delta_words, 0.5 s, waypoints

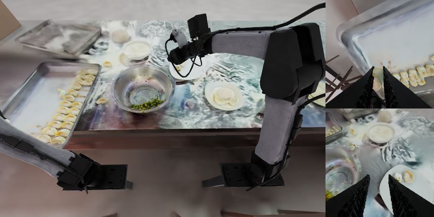R 51 413 566, -56 65 52, 70 3 71, 42. L -598 449 231, 1 100 -1, 41 0 91, 20. Camera 541, 1 84 54, 100 -1 0

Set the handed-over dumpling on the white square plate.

R left 49 up 38 near 57 tipaway 6 ccw 3 tipleft 6 open 1 L right 76 up 45 away 23 tipleft 1 close 3
